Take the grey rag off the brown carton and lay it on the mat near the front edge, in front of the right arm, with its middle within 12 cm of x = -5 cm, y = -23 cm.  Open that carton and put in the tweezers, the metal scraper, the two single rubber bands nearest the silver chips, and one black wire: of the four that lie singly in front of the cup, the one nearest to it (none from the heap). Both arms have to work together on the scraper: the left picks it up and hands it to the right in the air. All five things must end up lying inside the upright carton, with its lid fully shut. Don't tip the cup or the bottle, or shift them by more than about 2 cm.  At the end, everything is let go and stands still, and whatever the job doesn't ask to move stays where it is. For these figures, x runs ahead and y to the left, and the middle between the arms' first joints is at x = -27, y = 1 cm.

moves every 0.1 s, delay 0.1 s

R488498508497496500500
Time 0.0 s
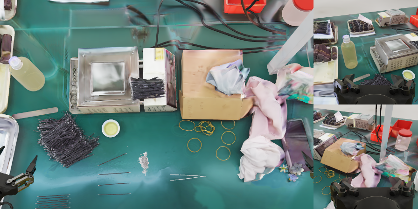C576 R609751285467561572591501541090e581731163 L416747284520559578597501475090e416707137

R476495517495491499500
R476492518496491498500e539482500
R477493518495491498500e545476501
R472498516493489498500
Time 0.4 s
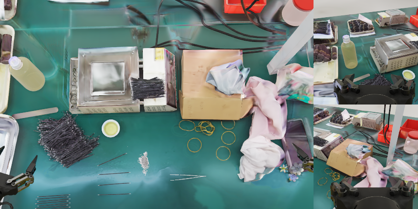C576 R600749291460566564587504550090e591727166 L416747284520559578597501475090e416707137

R469495521494488498500
R480495515496492498500e538479512
R481496516496491498500e556451506
R476502516493489498500
